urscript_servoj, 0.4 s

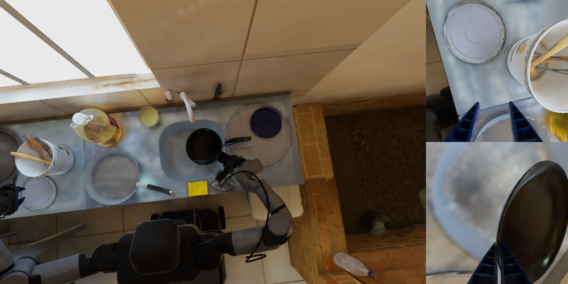R joints 74 -115 -64 -115 62 -36 -39, 386 -287 191, 33 39 -86, 49 71 51, 3. L joints -80 118 -60 -75 103 94 24, 289 604 391, 20 19 -96, 97 -14 17, 35. Camera 280 -240 1453, 14 -2 -99, -10 -99 0
servoj([1.2915, -2.0071, -1.1204, -2.0054, 1.0764, -0.6216, -0.6852]) # right
rq_move(248) # right
servoj([-1.3881, 2.0517, -1.0534, -1.3017, 1.7978, 1.6330, 0.4265]) # left
rq_move(167) # left

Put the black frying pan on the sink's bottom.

servoj([1.3797, -2.3235, -1.2298, -1.6910, 0.7158, -0.8526, -1.2677]) # right
rq_move(255) # right
rq_move(166) # left
